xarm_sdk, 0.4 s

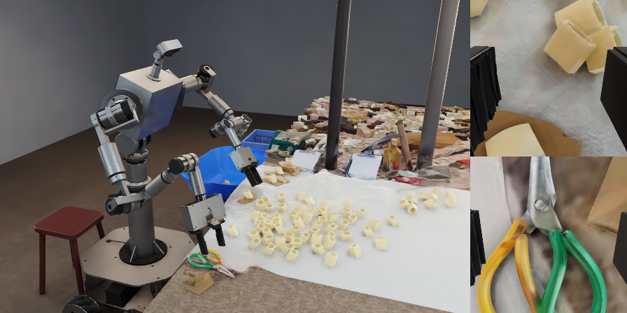R 470 -530 82, 31 -15 -94, -44 -90 0, 65. L 455 4 96, 58 -23 -78, -8 -97 22, 51. Camera 967 -1676 858, -32 88 -34, 94 34 0
right.set_servo_cartesian([469.6, -529.7, 82.3, 179.9, -20.0, -26.2])
right.set_gripper_position(764)
left.set_servo_cartesian([454.5, 4.0, 96.4, 164.0, -35.6, 4.8])
left.set_gripper_position(603)

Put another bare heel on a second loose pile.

right.set_servo_cartesian([469.5, -529.8, 82.1, 179.9, -19.9, -26.2])
right.set_gripper_position(770)
left.set_servo_cartesian([462.5, -105.0, 91.8, 164.5, -39.7, -11.1])
left.set_gripper_position(597)
